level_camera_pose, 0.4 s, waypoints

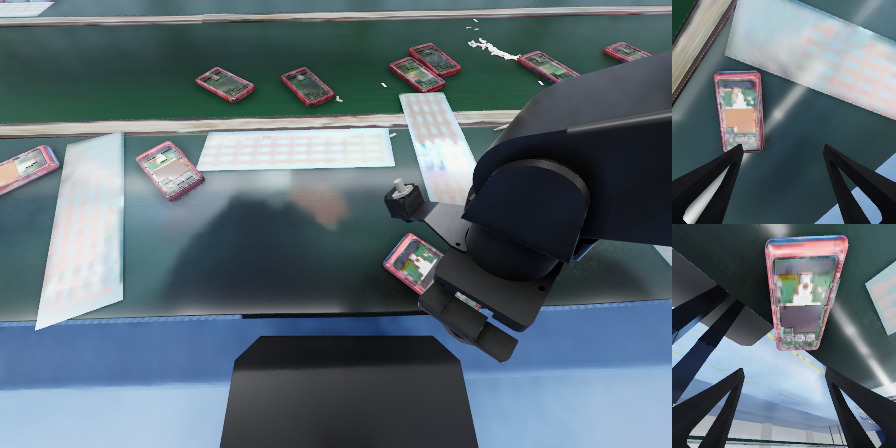R 145 261 64, 19 97 -18, 67 1 74, 88. L -515 261 213, 19 97 18, 67 1 -74, 86. Base. Camera 327, 0 87 50, 100 0 0
R536565266519597482567501574088 L371565303519597518567501426086 B500500500

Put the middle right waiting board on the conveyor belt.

R536565266518597482568501573088 B519503500
